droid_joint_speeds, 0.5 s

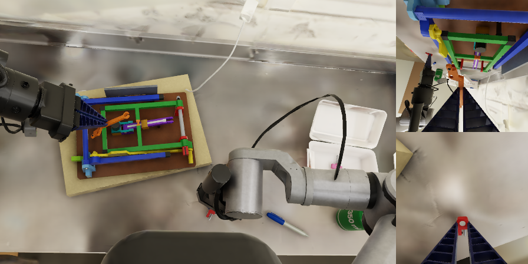R joints -67 -61 78 -128 -69 76 23, 226 -151 26, -1 0 -100, -47 -88 1, 18. L joints -40 57 -19 -88 110 81 -33, 394 130 181, -2 -74 -67, 98 11 -14, 8. Camera 142 10 878, 32 -13 -94, 1 -99 14

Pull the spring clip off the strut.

[0.03, 0.02, 0.02, 0.03, 0.04, -0.02, -0.01, 1.00, -0.10, -0.15, -0.05, 0.19, 0.01, -0.03, -0.03, 1.00]
